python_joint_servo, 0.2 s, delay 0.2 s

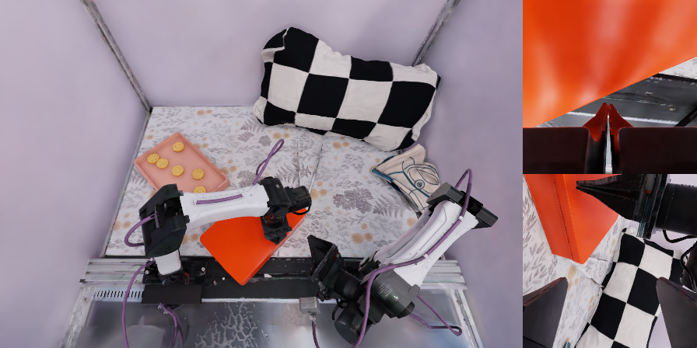R joints 133 51 32 -55 64 -17, 38 -117 173, 58 71 -41, 27 30 91, 89. L joints -69 105 80 -65 1 -82, 88 -19 98, 1 -2 -100, 22 -98 2, 0. Camera -122 12 857, 51 2 -86, 1 -100 -2
right.servo_j([2.317, 0.895, 0.560, -0.955, 1.123, -0.288])
right.gripper.move(0.089)
left.servo_j([-1.201, 1.825, 1.402, -1.131, 0.026, -1.424])
left.gripper.move(0.000)

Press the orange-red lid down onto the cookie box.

right.servo_j([2.334, 0.900, 0.558, -0.970, 1.158, -0.269])
left.servo_j([-1.192, 1.832, 1.337, -1.072, 0.024, -1.444])
